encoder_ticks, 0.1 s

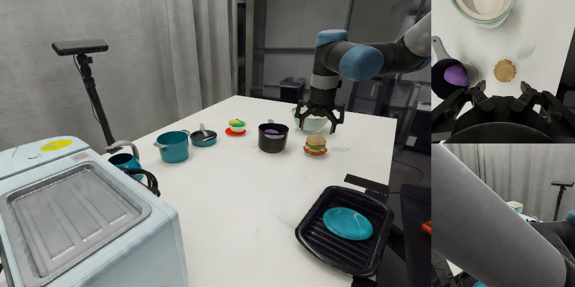R joints -229 -69 113 -138 -94 38, 453 -345 105, 1 -11 -99, -100 -5 0, 85. Camera 347 422 430, 50 -73 -46, -84 -54 -5
-560,1260,3328,474,981,2475,85

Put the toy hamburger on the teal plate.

-582,1272,3298,508,989,2489,85
